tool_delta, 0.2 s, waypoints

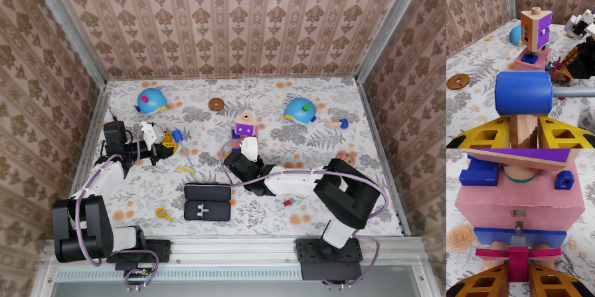R 58 884 461, -4 62 78, 100 -1 6, 13. L -180 773 464, 86 27 42, 44 1 -90, 18. Camera 958, -2 87 49, 100 3 0

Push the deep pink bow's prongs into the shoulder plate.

R518501514499502502487 L500500500500500500482
